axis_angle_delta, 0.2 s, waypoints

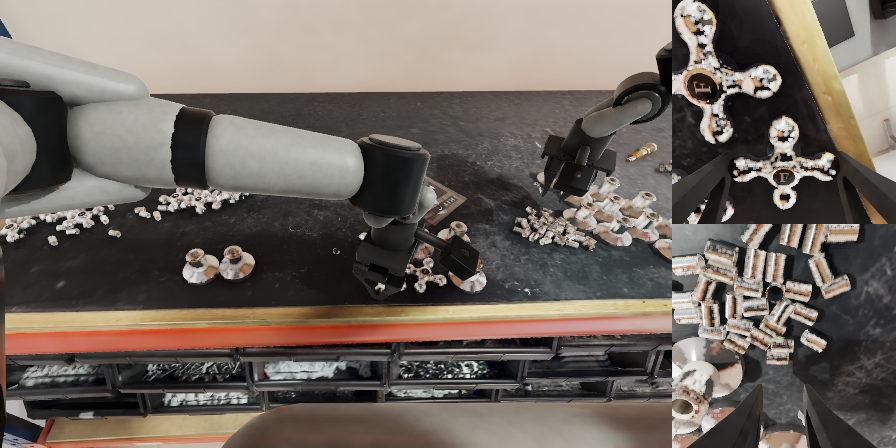R 536 -346 45, 0 0 -100, 54 84 0, 26. L 363 -19 24, -3 0 -100, -90 44 3, 65. Base. Camera 68 58 439, 70 0 -71, 0 -100 0

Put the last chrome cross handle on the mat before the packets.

right gripper: 2.7
left position: 0.2 0.1 -0.1; rotation: -0.03 -0.92 0.40 0.4; gripper: 8.0
base: 0.0 0.0 0.0
